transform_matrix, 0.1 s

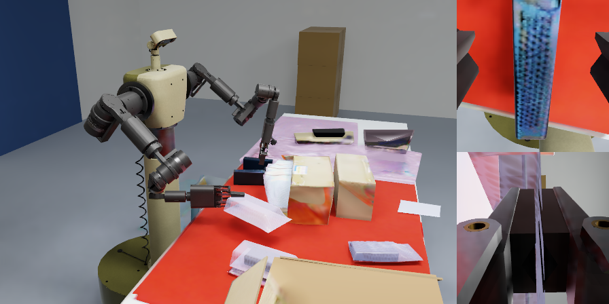R 451 -173 130, 94 35 0, 0 -1 100, 2. L 415 245 128, -17 -6 -98, 32 -95 0, 58. Camera 949 -1675 896, -32 88 -34, 94 34 0
right matrix: -0.347 0.003 0.938 0.451 0.938 -0.009 0.347 -0.173 0.009 1.000 0.001 0.130; gripper: 0.002
left matrix: 0.934 0.317 -0.165 0.415 0.312 -0.948 -0.057 0.245 -0.175 0.002 -0.985 0.128; gripper: 0.058

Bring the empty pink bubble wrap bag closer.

right matrix: -0.404 0.012 0.915 0.452 0.915 0.000 0.404 -0.166 0.005 1.000 -0.011 0.121; gripper: 0.000
left matrix: 0.934 0.316 -0.165 0.415 0.311 -0.949 -0.056 0.245 -0.175 0.001 -0.985 0.128; gripper: 0.060
